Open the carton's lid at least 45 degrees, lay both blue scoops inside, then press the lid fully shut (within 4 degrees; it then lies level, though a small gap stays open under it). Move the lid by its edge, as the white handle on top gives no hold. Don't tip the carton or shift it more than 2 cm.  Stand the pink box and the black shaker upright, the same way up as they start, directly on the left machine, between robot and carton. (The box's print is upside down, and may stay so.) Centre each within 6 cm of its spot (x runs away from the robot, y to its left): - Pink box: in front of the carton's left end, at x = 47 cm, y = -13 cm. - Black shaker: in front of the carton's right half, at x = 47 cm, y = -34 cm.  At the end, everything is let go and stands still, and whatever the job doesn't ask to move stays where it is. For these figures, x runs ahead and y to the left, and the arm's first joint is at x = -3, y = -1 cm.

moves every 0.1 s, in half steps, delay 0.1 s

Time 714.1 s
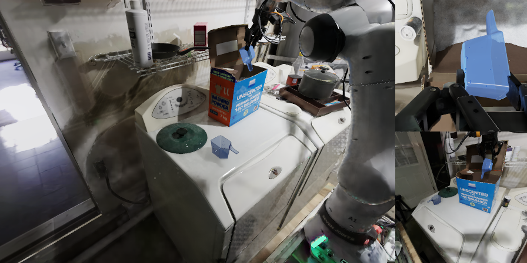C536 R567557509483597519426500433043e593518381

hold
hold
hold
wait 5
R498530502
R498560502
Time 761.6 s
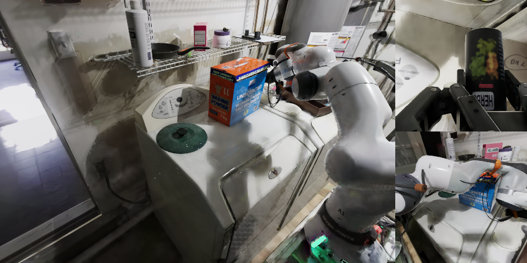C536 R587621550428556540453502412042e613560408

R571430415495496503490
R564446408495496503490
R554466394497494503490
R544478384498494500490
R540486374498492502490
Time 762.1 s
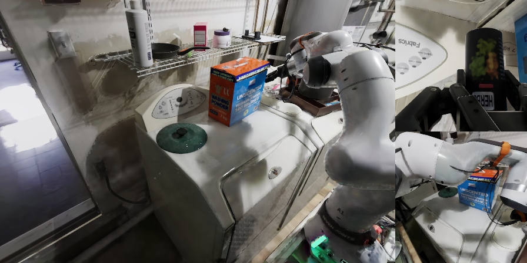C536 R601611543428555541451501413042e617547404

R524486388498492502490
R519486383498492502490
R516486378501494504490
R516488369501494504490
R508486386503494503490
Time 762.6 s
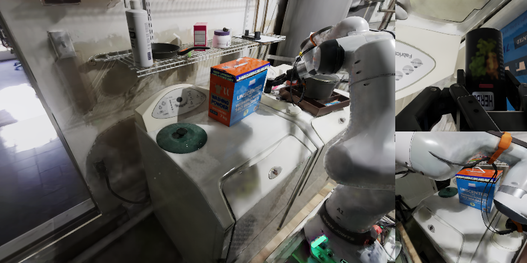C536 R609612529428556541451500413042e618535397

R495486382503494503490
R481488377503494505490
R473492369503494505490
R473492387503496503490
R461494390505496503490
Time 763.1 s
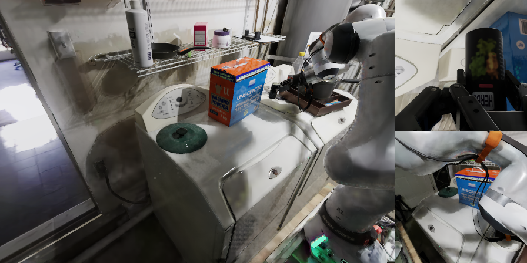C536 R612613514427555540452499412042e618524389

R451496390507498503490
R442502386506498501490
R447500399
R445502399
R445504401
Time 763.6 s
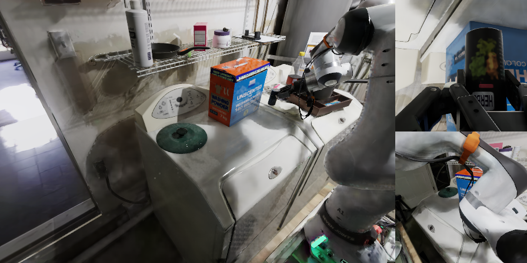C536 R607617500426554540452499413042e616517381

R445506401506498501490
R447506407506498501490
R459498427506498501490
R465500442504496501490
R468502456506496501490
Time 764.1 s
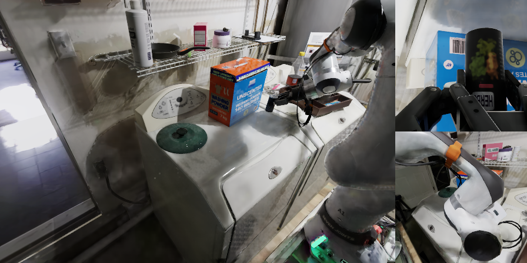C536 R601621488426554541451499413042e614512375

R469506462506496499490
R470508466506496499490
R470506468
R473504469
R475504471
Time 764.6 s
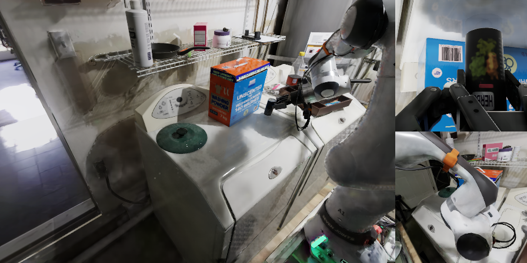C536 R599624485426553541451499413042e614512374

R476504473
R476504475
R477500478
R479496480
R480494484
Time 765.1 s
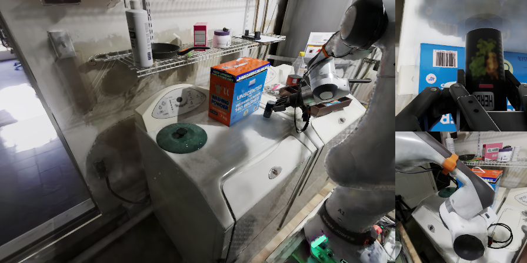C536 R598626483426553541451499413042e614512374

R482492483
R482492483
R482492483
R484492485
R491488488
R498488490
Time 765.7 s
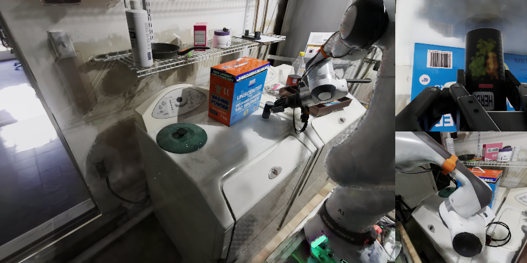C536 R595627482426553540453500412042e613511374

R503488493
R503494497
hold
hold
R498504502
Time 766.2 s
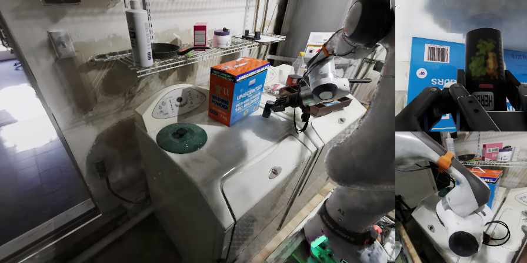C536 R596625481426553541452501412042e614510372

R498504502
R500504502
R500504502
R501504504
R501504504
R501504504
R501504504
R501504504
R501504504
R501502504
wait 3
